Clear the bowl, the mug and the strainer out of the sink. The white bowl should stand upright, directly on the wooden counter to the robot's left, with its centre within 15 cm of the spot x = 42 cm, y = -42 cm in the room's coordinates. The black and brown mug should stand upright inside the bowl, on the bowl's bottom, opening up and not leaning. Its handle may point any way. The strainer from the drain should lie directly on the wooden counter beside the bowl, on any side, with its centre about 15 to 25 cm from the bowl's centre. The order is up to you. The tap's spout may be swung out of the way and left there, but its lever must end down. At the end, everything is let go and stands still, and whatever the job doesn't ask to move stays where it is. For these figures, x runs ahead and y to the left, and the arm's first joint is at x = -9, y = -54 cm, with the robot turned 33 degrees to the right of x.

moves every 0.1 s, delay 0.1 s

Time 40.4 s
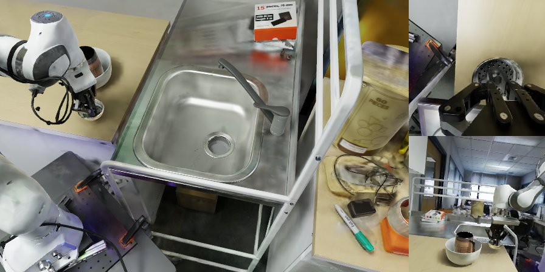C555 R412696409500600500512500599018e382566314

R500518500
R500522500
R502523501
R502517501
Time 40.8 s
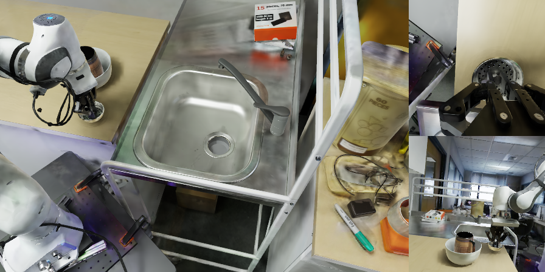C555 R411701408499600499512502599018e383565317

R503511501
R503506501
R503503501
R503503500
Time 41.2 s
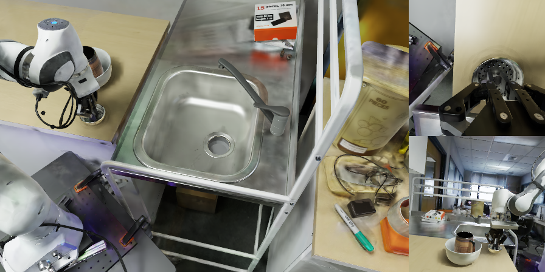C555 R411702408498600498513502599018e385565319

R503503500
R503503499
R502503498
R502502497
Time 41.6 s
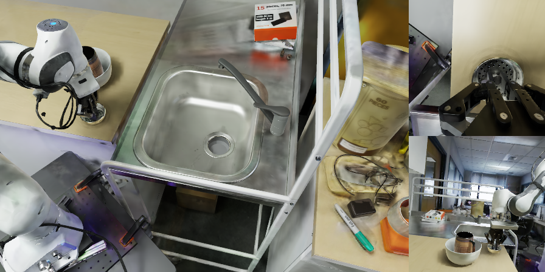C555 R412702409499600500512500599018e385565319

R501502497
R501502496
R501502496
R501502496
R501502496499500499515
R501502496499500499515
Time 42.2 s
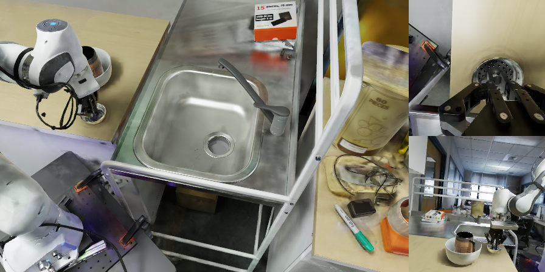C555 R412702410499600501512500599018e385565319

R501502496499501499515
R501502496499501500506
R501494497
R501486497
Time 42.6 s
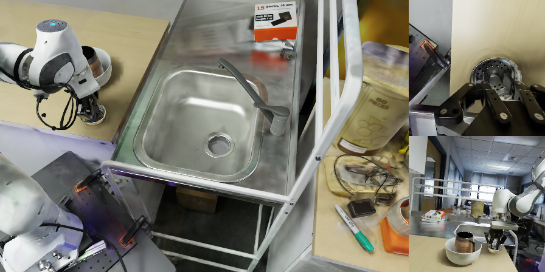C555 R412702409500600500512500599032e384565318

R501474497
R501463497
R500441500
R499425502
R497410507
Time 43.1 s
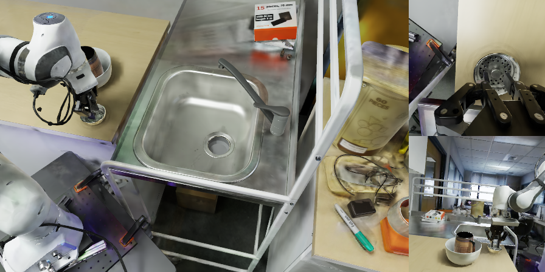C555 R413690409500600499514501599032e379567311

R494402511
R491404516
R490408519
R491425518
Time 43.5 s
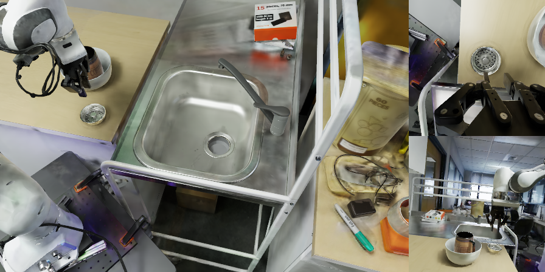C555 R411665413501600501513499599032e374569303

R492439517
R495460511
R497475506
R498486503
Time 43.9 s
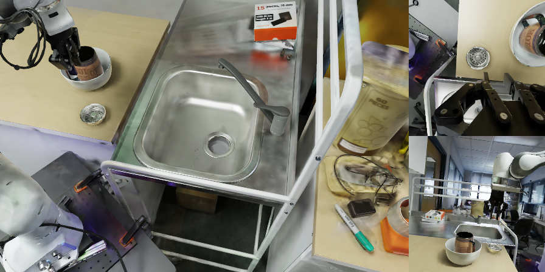C555 R410655416502600501513498599032e374569302

R498490502
R499492502
R499494502
R499497502
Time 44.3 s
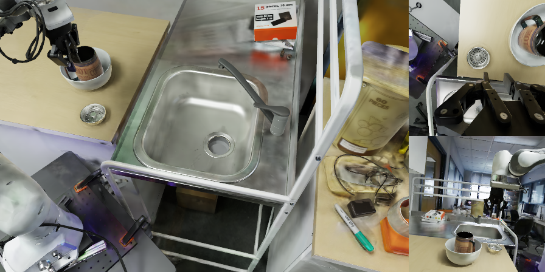C555 R410653417500600500513500599032e374569303

R498499501
R498500500
R498501499
R498501499
